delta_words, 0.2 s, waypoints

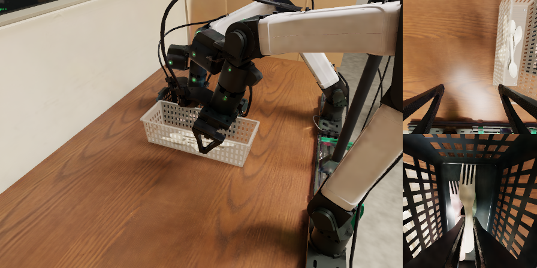R -31 498 813, -14 99 6, 36 0 93, 15. L 21 377 495, -27 96 11, 36 0 93, 90. Camera 540, 0 60 80, 100 0 0

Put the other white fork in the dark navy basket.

R left 1 up 13 near 1 tipaway 0 open 11 L open 1
